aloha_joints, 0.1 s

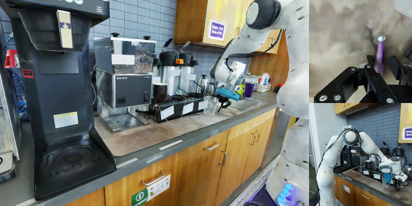R joints -23 24 -15 -120 39 154 -8, 508 -390 22, 32 -2 -95, 84 46 27, 34. Camera -27 610 350, 75 -60 -28, -62 -78 4
[-0.407, 0.423, -0.268, -2.087, 0.678, 2.688, -0.137, 0.39]

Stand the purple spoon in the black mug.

[-0.407, 0.423, -0.268, -2.087, 0.678, 2.688, -0.137, 0.31]
